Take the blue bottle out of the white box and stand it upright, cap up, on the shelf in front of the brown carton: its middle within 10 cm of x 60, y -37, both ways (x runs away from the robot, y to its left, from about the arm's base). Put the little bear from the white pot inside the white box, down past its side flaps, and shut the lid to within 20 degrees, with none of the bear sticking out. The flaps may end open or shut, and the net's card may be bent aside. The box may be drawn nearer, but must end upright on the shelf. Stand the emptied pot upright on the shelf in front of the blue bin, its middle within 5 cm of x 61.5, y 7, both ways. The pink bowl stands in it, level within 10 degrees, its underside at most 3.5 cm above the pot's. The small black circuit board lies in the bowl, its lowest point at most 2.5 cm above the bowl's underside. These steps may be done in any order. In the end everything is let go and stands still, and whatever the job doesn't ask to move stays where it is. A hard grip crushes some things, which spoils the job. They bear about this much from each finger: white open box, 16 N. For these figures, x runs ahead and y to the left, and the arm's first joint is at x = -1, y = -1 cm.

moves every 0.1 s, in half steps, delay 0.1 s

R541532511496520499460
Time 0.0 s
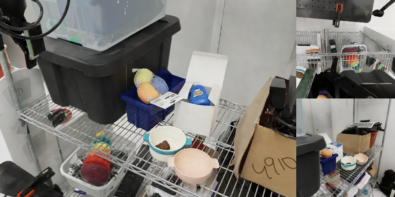C534 R424567376484598515412479543088e389489256

R580562521492538499460
R617590531490556498460
R636610536486562498463
R639616541486566498472
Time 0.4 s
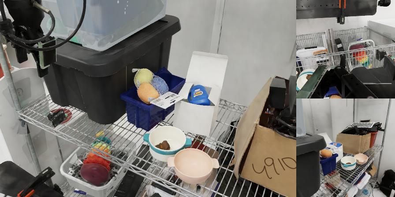C534 R434574379486598515422479559061e391487262

R639614543484566497481
R637608545484566497490
R638604549484566497500
R639602553486566498500
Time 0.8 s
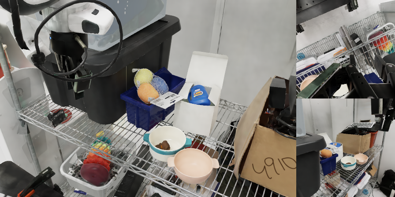C534 R454591382491599513446484583037e399483280

R639604553486566498500
R639604555486566498500
R641606555486566498500
R641606555486566498500
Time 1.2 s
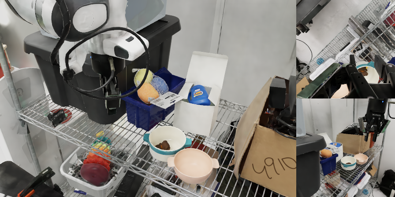C534 R473606387495600508476491597037e413485297

R643608554486566498500
R637610553488560496500
R631610554490554496500
R611612553492542497500
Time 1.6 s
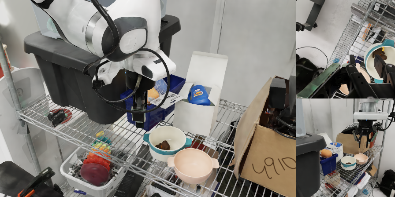C534 R491622393497600503508497600037e428493313

R595612552494530497500
R575612551497518495500
R563612549497510495500
R545578538499506496500
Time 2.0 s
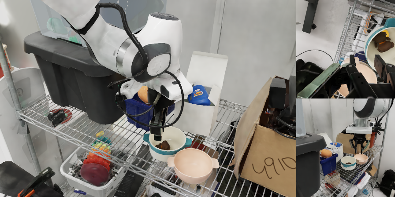C534 R503639398497600501522500597037e440504325

R532544527499504496500
R521514518
R516496513
R511490508
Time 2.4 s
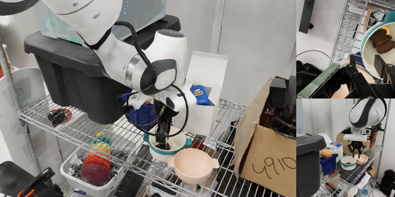C534 R507648402497600500523500597037e445511331

R510492504
R506494501
R502496498
hold
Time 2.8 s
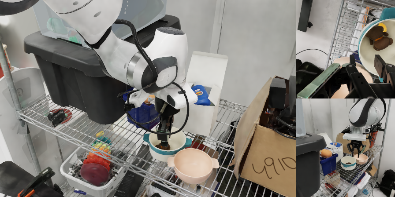C534 R508646403499600500524500597037e444511331

hold
hold
hold
R494528499500506500500
R489558502500510500500
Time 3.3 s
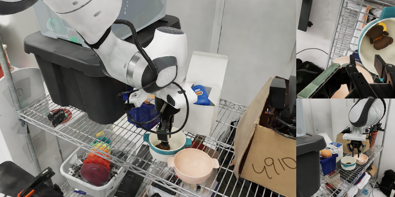C534 R508646403499600500525500597037e444511331

R485586504500514500500
R487588504500510500500
R493578505502508500500
R499550506
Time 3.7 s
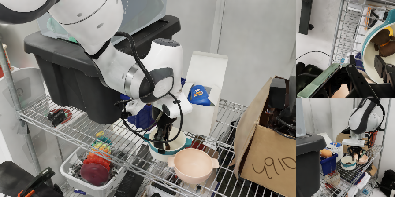C534 R506656402499600499530501595037e445515334

R505524507
R507508509504502501462
R506502511504502501462
R504504511504502501465
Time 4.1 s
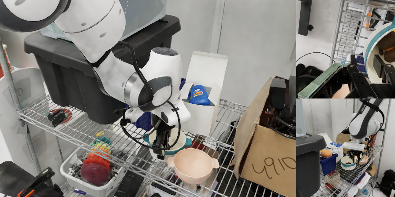C534 R506660402499600499531501595030e446518336

R501504508502502500475
R501506506502502502484
R499506504502500502493
R500508502502500502495
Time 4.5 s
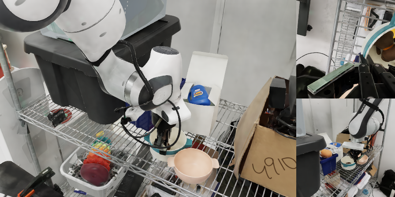C534 R506659403499600500532500595005e446518336

R500508500500498502495
R498510498500498500495
R498510498
R498510498
R498510498
R498508498
R480488499
R464466498
R433462499
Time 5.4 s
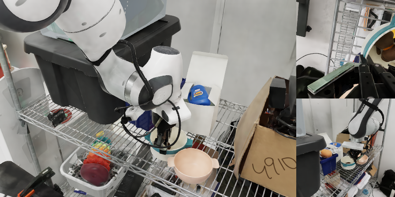C534 R506659404499600500532500595004e446518336

R408458495
R400458490
R397460485
R398462481
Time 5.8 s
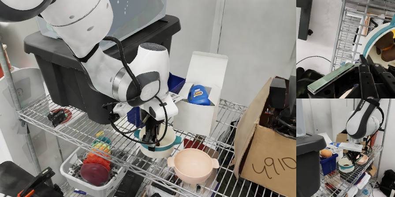C534 R496658406498600500530501595004e442515337

R406466479
R414472480
R426476480
R438480480
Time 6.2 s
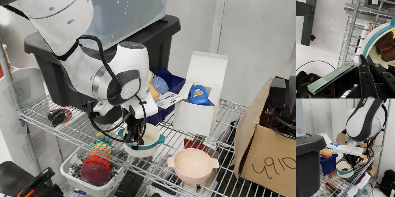C534 R483658406498600499530501595004e436511337

R450480482
R462478484
R474482484
R482486485
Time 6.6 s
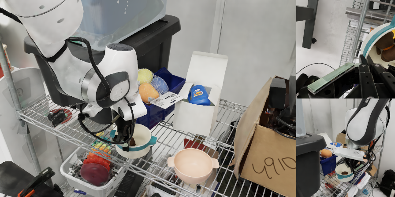C534 R476659406499600500530501595004e434510337

R486492484
R488498484
R486502484
R486506484
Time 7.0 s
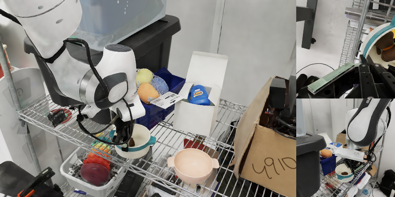C534 R476659406499600500530500595004e433510337

R486506486
R488504486
R488504486
R488504486
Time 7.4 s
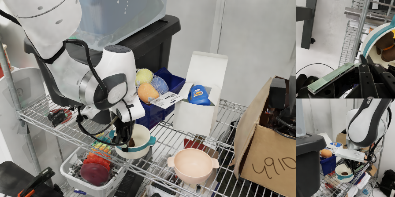C534 R476659406499600501530499595004e433510337

R488504486
R488504486
R488504486
R488504486
R488504486
R488504486498502502525
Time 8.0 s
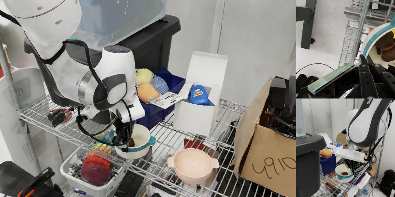C534 R476659406500600501531499595004e433510337

R488504486498502502525
R488502486498502502524
R493494495500500500515
R498488502502500500506
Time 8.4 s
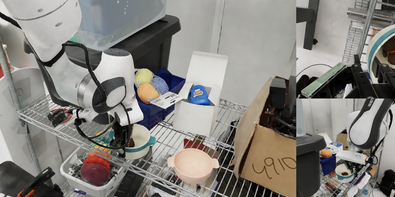C534 R474661403499600499531501595027e433510337

R501486504
R501486504
R502488502
R500490502
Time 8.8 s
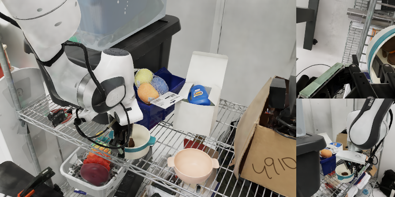C534 R474661404499600500531501595029e433510337

R498494498
R496498497
R497500495
R508464491
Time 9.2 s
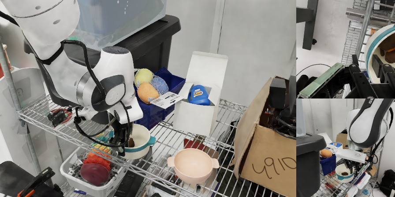C534 R474659404499600500531500595029e433509336

R518426487
R541398497501516508500
R560382504501530516500
R591386529503554531500
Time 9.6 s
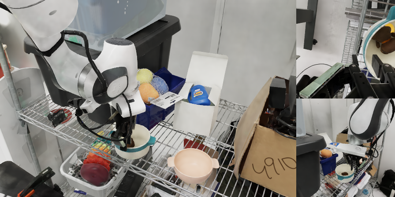C534 R478651404497600501536500593029e433505333

R613396553505572541500
R630410574506584550500
R636424585508590552500
R638440595505592554500
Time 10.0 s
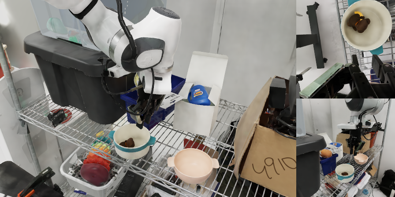C534 R493631408480597510568506573029e438504327

R638452599505592554500
R633472605505592554500
R629486606505592556500
R616512608505592556500
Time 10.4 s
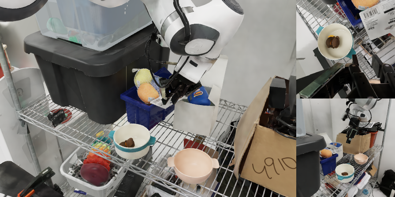C534 R512619420465588531591525533029e450514328

R608532609505592556500
R595552611507590556500
R587564611507590556500
R563554583506564539500
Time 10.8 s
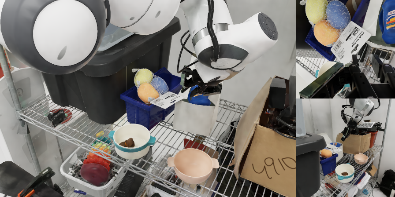C534 R526620433462576553586550490029e460529331

R542540555502536523500
R523522534500516510500
R516508525501508504500
R511504518
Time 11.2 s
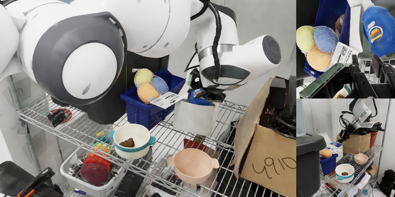C534 R532626440464570561575561474029e464538333

R510508514
R507512509
R505514507
R504510503
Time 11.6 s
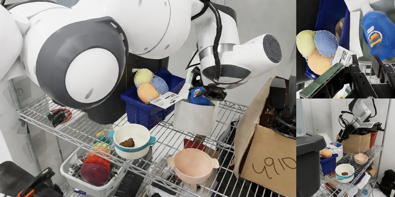C534 R533625442465570562574561473029e464540333

R502504502
hold
R500494500
R498494498
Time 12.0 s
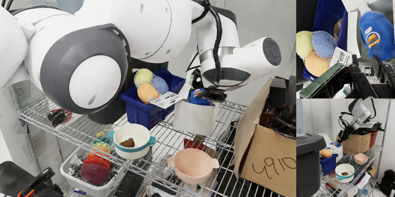C534 R533627442465570563574561473029e465542333

R496496497
R497498495
R497498495
R497498495
R497498495
R494498497
R494498497
R494498497
R495498495
R495498495
R495498495
R496498497
